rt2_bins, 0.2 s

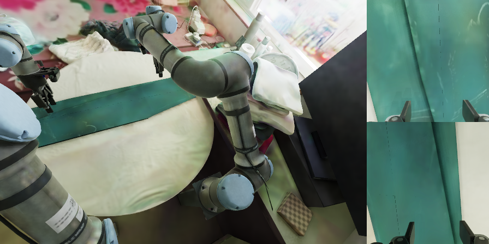R 717 -261 74, -41 -2 -91, 91 -3 -41, 59. L 625 286 57, -41 -1 -91, -91 3 41, 67. Camera 87 -12 749, 37 -34 -86, -37 -91 20

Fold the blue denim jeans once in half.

0 124 127 154 129 115 128 1 128 127 154 129 114 128 0
